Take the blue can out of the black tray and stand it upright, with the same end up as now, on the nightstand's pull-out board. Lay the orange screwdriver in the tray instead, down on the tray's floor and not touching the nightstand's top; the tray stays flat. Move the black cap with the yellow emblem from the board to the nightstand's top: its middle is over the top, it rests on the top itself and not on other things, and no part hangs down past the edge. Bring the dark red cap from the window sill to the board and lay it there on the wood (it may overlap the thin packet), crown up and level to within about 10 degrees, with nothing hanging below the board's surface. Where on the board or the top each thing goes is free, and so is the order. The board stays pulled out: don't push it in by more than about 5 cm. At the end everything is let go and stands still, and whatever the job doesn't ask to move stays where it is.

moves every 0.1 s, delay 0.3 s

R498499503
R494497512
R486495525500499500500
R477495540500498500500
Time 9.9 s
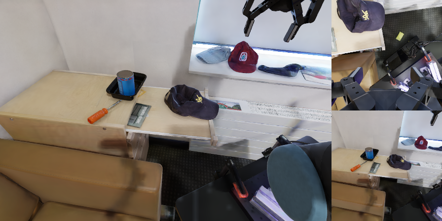C541 R564530354499600501597501474085

R467497552499497500500
R456502562499497500500
R444509568499496499500
R431519571500496499500
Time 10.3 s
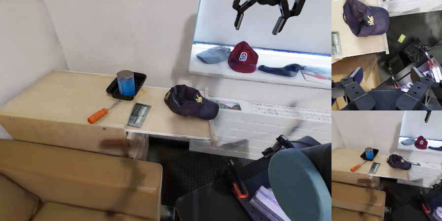C541 R556528367499600501597502476085

R419529571499496499500
R409542567499496500500
R401553560499496500500
R396564549500496500500
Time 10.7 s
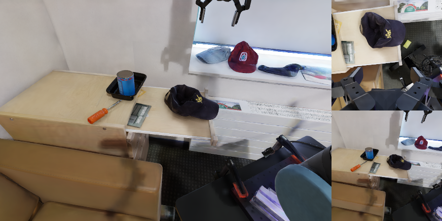C541 R533533392499600501598501481085

R394571537499496499500
R398576524499496499500
R406576513499497499500
R418572504500497500500
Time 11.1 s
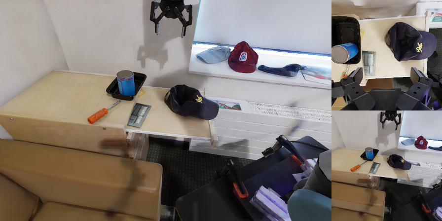C541 R497554411499600500599501486085

R433564498
R450551495
R469533494
R486516496
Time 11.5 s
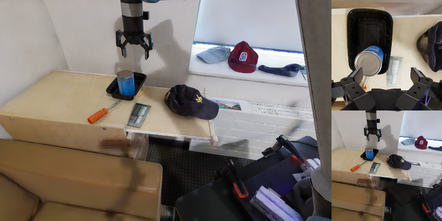C541 R466579414499600500599501489085

R497506498
R500503499
R500503499
R500502499
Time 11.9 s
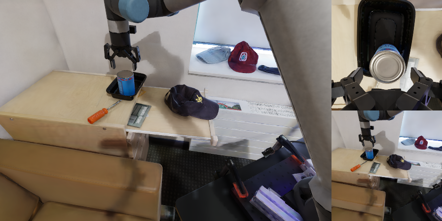C541 R458586412500600500599501489085

hold
hold
hold
R500507499
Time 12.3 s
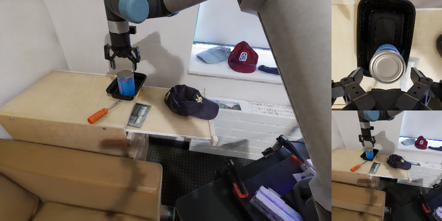C541 R458587412500600500599500489085

R500513500
R501512500
R501513499
R501514499
R501518499
R501518499
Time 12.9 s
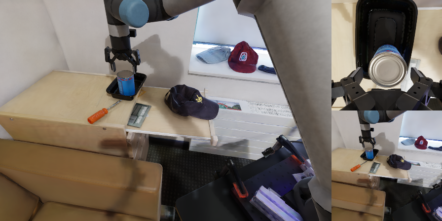C541 R458590412500600500599500490085

R501519499
R501516499
R501512499
R501508499
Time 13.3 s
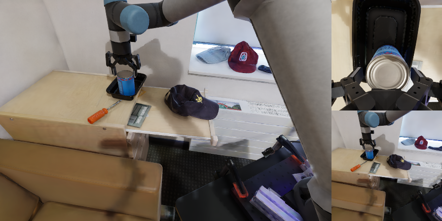C541 R458596413500600500599500490085

R501505499499499499460
R501503499499499499460
R501501499500499500460
R501500499500500500460
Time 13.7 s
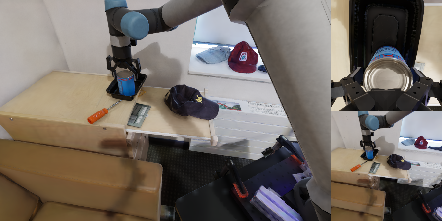C541 R458599413500600500599500490082

R501494499500500500460
R501488499500500500460
R500469500
R500451501
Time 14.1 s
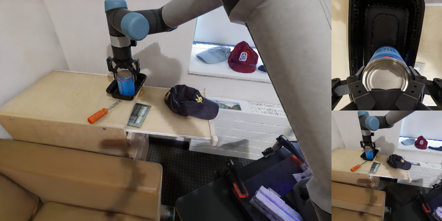C541 R458599412500600500600500490072

R516444509
R532447517
R532462518
R521473512
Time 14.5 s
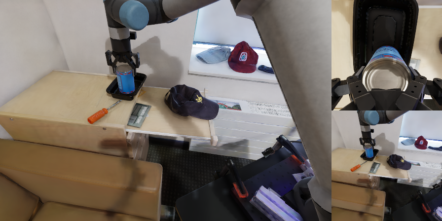C541 R459587412500600499600500491072

R508487505
R504490503
R501494501
R501494501
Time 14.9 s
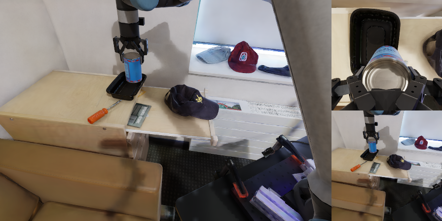C541 R467579417500600499600500491072

R501495501
R500497500
hold
hold
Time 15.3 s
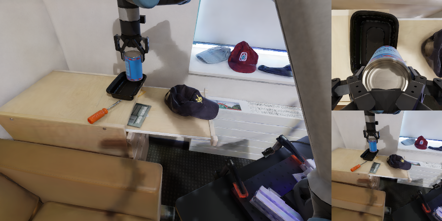C541 R468577417500600500600500491072

hold
R527512516
R578534542
R601543551
R569529533
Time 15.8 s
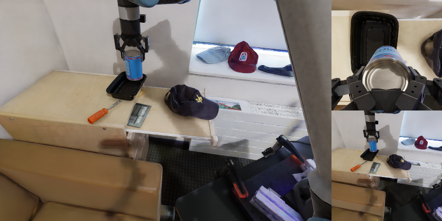C541 R469577418500600500600500491072

R522509510
hold
hold
hold
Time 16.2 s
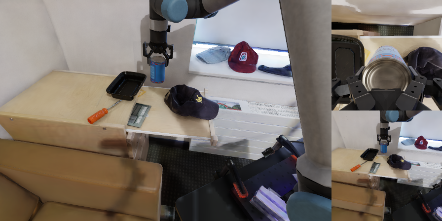C541 R494588431500600500600500490072

R500506500
R500512500
R500517500
R500520499
R500521499
R500522499
R500518499
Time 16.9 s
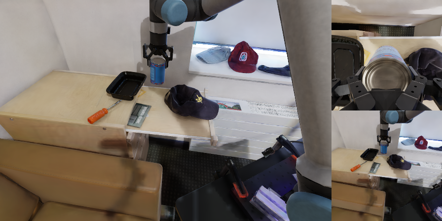C541 R494591432499600501600501490072

R500519498
R500520498
R500523498
R501523498
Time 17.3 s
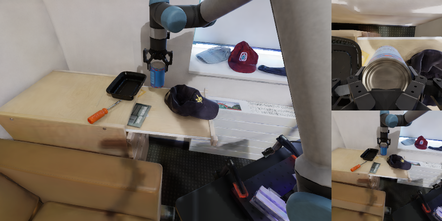C541 R494596432499600501600501490072

R501523498
R501523498
R500519499
R500515498
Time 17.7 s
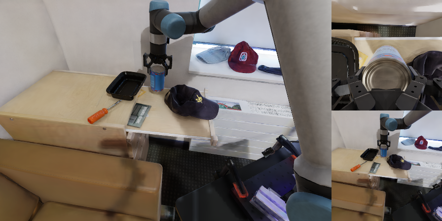C541 R494602432499600501600501490072

R501511498
R501508498499500499514
R500506499499500499513
R500505499499500499513
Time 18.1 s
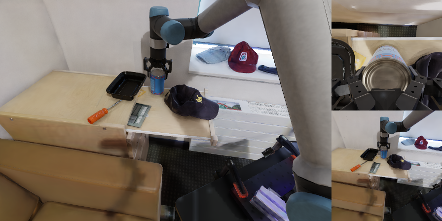C541 R494606432499600501600501490072

R500505499499500500507
R501499499
R500492499
R500474499
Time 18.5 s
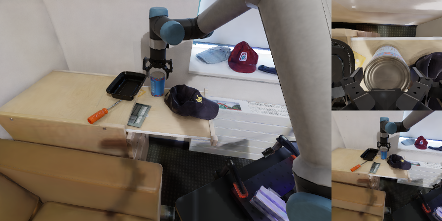C541 R494607432500600500600500490085

R500460500
R487451488500508500500
R474453476501515500500
R474466475501514500467
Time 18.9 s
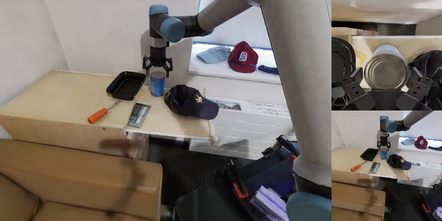C541 R494600431500600499600500490085

R483477485501506500467
R494491494500500500470
R497494497500500500485
R500497500
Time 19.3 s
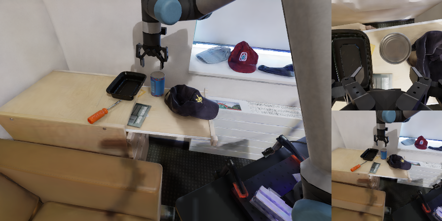C541 R487588424500600500597500477067

R500497500
R500498500
R500498500
hold
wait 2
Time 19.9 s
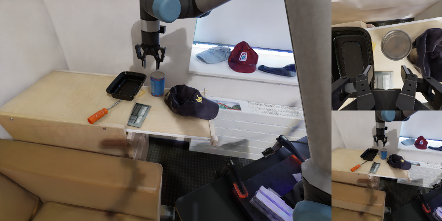C541 R487587423500600500597500477052

R495501497
R482505489500503500500
R464511476500506500500
R448519462500509500500
R437525449500511500500
R431528439500512500500
R430531432499513500500
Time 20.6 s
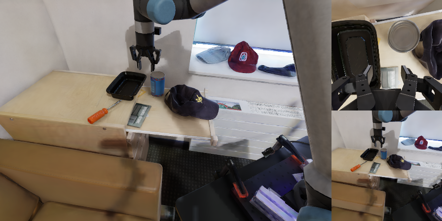C541 R479588418500600500596500472052

R433531429499513500500
R440529431499513500500
R450526437500511499500
R463521450500509499500
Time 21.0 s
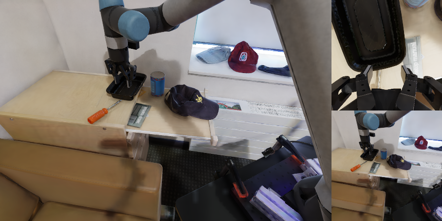C541 R452598393500600500590500456052

R477516467500505500500
R490509485
R497506495
R500505499
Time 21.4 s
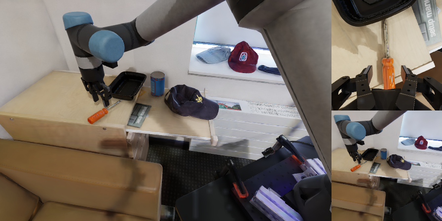C541 R438605373500600500584500446052

R500505499
R500504500
R500502500
hold
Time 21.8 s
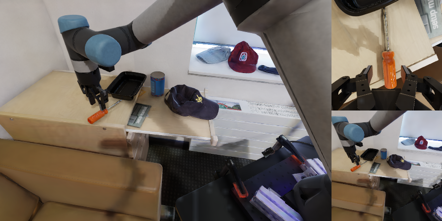C541 R437606372500600500584500446052

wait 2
R501505498500496500500
R503510496500491500500
R503515496500492500500
R502517497500496499500
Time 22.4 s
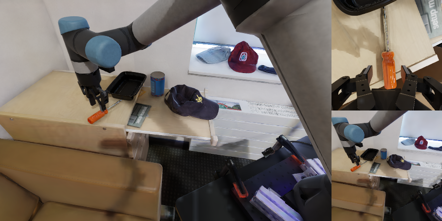C541 R437606372500600500584500446052

R501518498
R501518498
R501517499
R501513499500500500460
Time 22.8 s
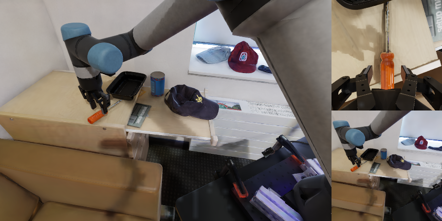C541 R438612371500600500588500453052

R501509499500500500460
R501504499500500500460
R502503499499500500466
R502502498499500499472
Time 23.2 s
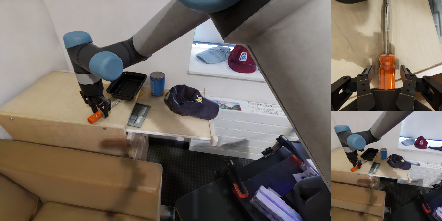C541 R438616371500600500588500453042

R502502498499500499472
R500499494500500499472
R498496489
R497493485
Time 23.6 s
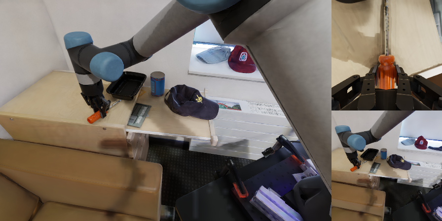C541 R438616371500600500588500453028

R496491485
R498492491
R497482491
R497471491
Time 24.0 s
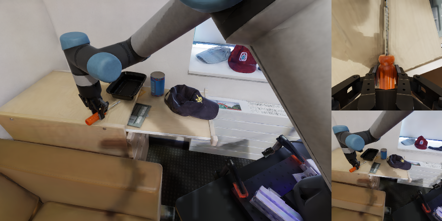C541 R437615367500600500588500453028

R505458508500493500490
R513454530500485501490
R520452547500479501490
R519451547501479501490
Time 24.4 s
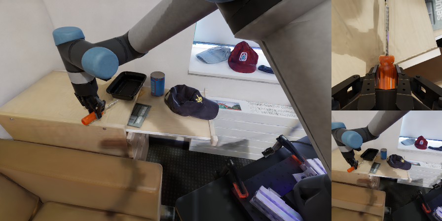C541 R436608365501600499589499454028

R514462535501487500490
R509473523501495500490
R503487510
R502491505
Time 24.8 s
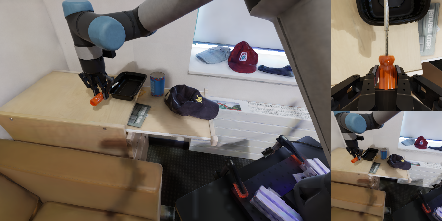C541 R443593380501600499597499477028

R500493502
R500494502
R500494502
R500495502
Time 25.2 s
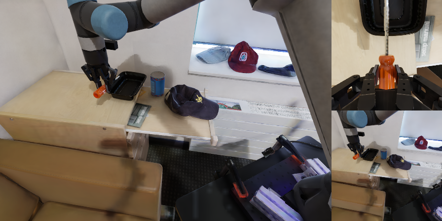C541 R444591382501600499597499477028

R500496501
R500497501
R500498501
hold
hold
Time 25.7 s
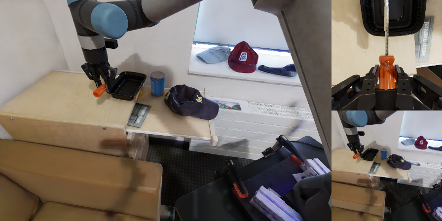C541 R444590382501600500597499477028

hold
R501501504500498501490
R505506514500494501490
R510512528500489500490
R516520540500485499490
R520525549500481499490
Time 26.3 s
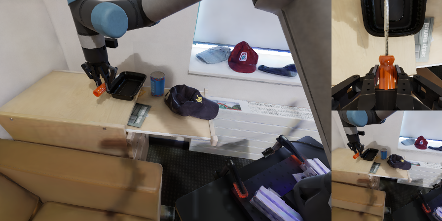C541 R444590384500600500598500479028

R523528552499479500490
R525529552499479500490
R524527546499482500490
R521523537500485500490
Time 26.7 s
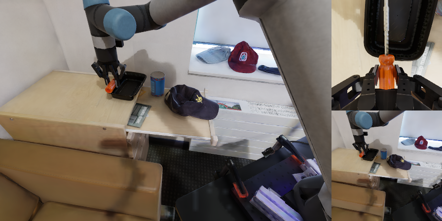C541 R450597401500600500600500501028

R514517523500491500490
R507511510500496500490
R501507502
R500505499
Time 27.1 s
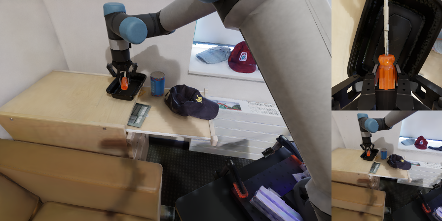C541 R457603415500600500598500520028

R500506499
R500506498
R500505499
R500503499
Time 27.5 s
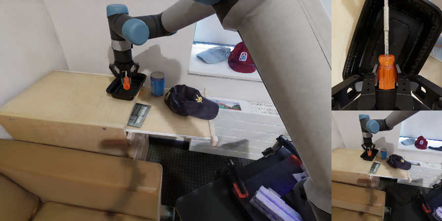C541 R458604416500600501598500521028

R500502499
R500502499
hold
hold
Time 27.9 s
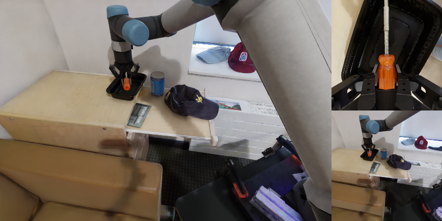C541 R458605416500600500598500521028

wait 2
R500507499
R500513499
R500517500
R500517500
R500517500
R500517499
R500512499
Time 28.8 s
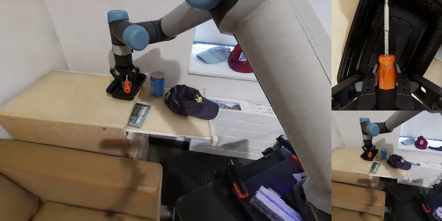C541 R458610416500600500598500521028

R500508499
R500505500
R500503500500499500518
R501501500500499500518
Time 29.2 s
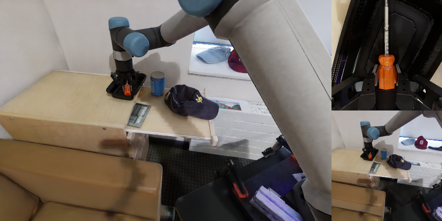C541 R458614416500600500598500521028

R500500500500500500518
R500499500500500500511
R500493500
R500487500
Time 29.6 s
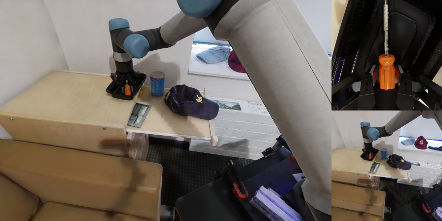C541 R458615415500600500598500521046

R500470500
R500457501
R516448497503499507500
R533450493505498514500
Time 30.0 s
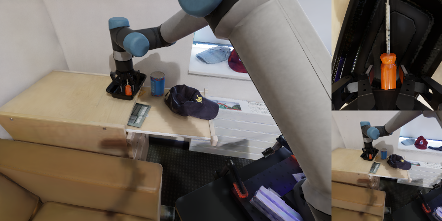C541 R458612415500600500598500521046

R547451489507496519500
R546451491508496520500
R534463493505497513500
R522475496503499506500
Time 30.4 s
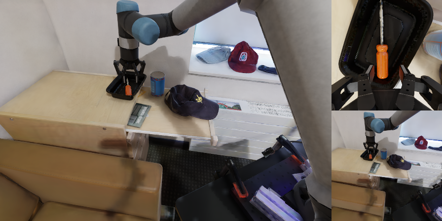C541 R467596413487599503596512524046

R508489500
R504494500
R501497501
R501497501
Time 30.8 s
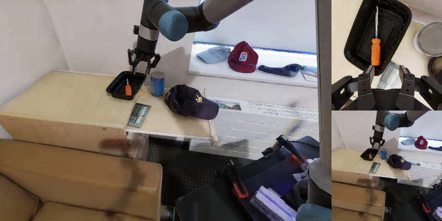C541 R477587411476597507594521527046

R501497501
R500498501
hold
hold
R507503501
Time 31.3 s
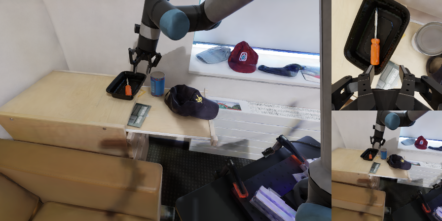C541 R477586411476597508594521527046

R524513502500500503500
R548526500500499506500
R569535495501498509500
R579537487503498510500
R579534479504498510500
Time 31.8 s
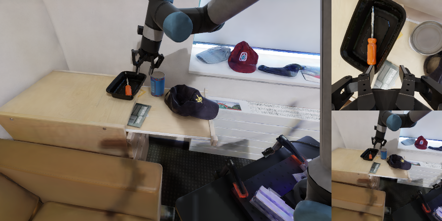C541 R482589411474596508593523527046

R569527473505498510500
R554519473504498508500
R534511480503499506500
R515504490
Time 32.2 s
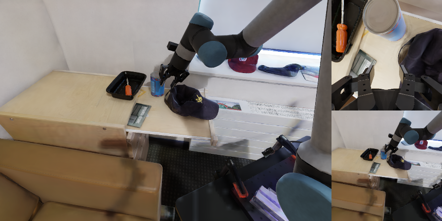C541 R512603405461592510589534531046

R504501497
hold
hold
hold
